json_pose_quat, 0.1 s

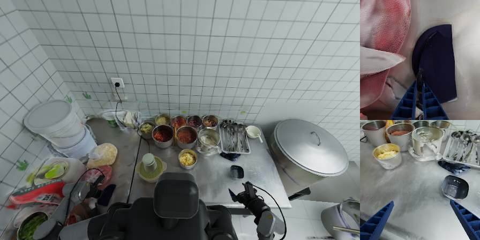R 234 -420 204, 76 30 -58, 35 -94 -2, 101. L 212 526 36, 17 -5 -98, -30 -96 0, 9. Camera -82 -34 1240, 65 0 -76, 2 -100 2
{"right": {"position": [0.234, -0.420, 0.204], "rotation": [0.091, -0.876, -0.155, -0.447], "gripper": 0.101}, "left": {"position": [0.212, 0.526, 0.036], "rotation": [0.014, 0.985, -0.149, 0.087], "gripper": 0.009}}

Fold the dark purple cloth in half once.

{"left": {"rotation": [0.013, 0.985, -0.149, 0.087], "gripper": 0.028}}
